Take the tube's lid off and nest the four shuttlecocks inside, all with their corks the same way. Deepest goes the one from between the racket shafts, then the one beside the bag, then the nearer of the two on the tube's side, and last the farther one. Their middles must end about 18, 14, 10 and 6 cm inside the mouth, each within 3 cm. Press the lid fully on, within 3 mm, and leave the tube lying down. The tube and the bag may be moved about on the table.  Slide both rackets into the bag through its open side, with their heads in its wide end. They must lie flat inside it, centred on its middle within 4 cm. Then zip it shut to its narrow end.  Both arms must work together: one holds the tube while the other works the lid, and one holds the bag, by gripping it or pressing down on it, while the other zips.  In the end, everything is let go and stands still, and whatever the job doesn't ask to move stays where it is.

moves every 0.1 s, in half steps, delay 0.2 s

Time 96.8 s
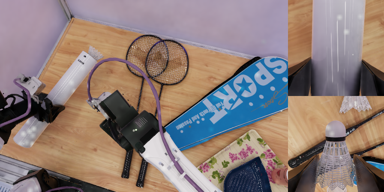C568 R489657281474593525562496578052 L421664307559552562573498432064

R628426508498448501500 L608472463522594498500
R625416513499448504500 L609476459522596496500
R625412513502448506500 L608476453519594495500
R610422502499446504500 L605476452519594493500
R597440491495446503500 L602474448517592494500
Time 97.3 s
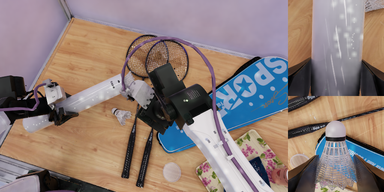C568 R514647289471594518543496590052 L440663303582551525524507403064

R555470467488456501500 L572474459512564491500
R523496446484466502500 L543474466506538490500
R484512424484476502500 L516474475501514489500
R457512416487484505500 L509474487499506490500
R457496431495488505500 L509474494497502490500
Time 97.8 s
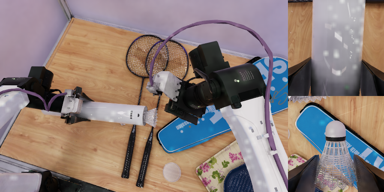C568 R528640289470595512526496597052 L452663298586551495485515402064

R465474460504492509500 L509474496497500490500
R483468484507498511500 L507478496496500491500
R495478489504502509500 L505486495497500495500
R496482486502502508500 L503492495
R496484486502502508500
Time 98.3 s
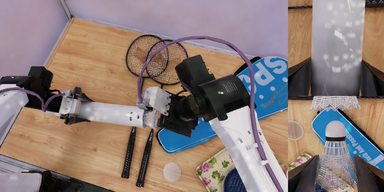C568 R523642282470595507520499598052 L453660298588547493484516402064

R496484486502500508500
R496486491502500508500
R497494495
hold
R501506502
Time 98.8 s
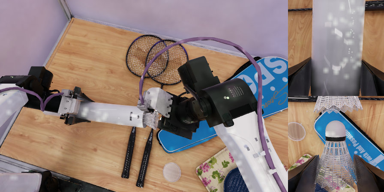C568 R522639280466594509520498598052 L453659297588547493484515402064

R501504502
R503504503
R503504503
R503504503
R502504501
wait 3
R481508505497500490500
R461512508495500483500
R447516512494502479500
R441524505493500479500
R453526496491502482500
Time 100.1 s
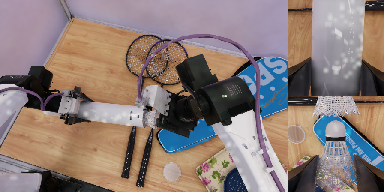C568 R516640283469594509520497598052 L453659298588547494485515402064

R464520497494504485500
R465514501497504488500
R461514502497502490500
R461516500497502490500
R467518498497500490500
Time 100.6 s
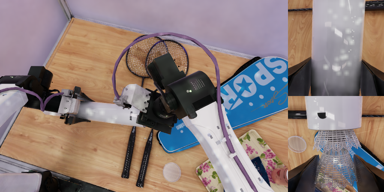C568 R507643284472596508521498598052 L453659298588547494485516402064

R472516497497500490500
R484512496497500490500
R486508495498500492500
R486510493497500490500
R482510494500500492500
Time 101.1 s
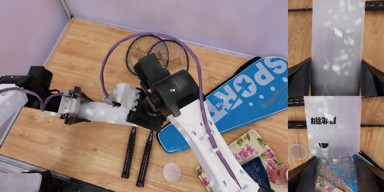C568 R503644285472596507521499598052 L453659298588547494485516402064

R478512495500500492500
R480514495497500490500
R485512498500500492500
R489512499500500492500
R491508496500498494500
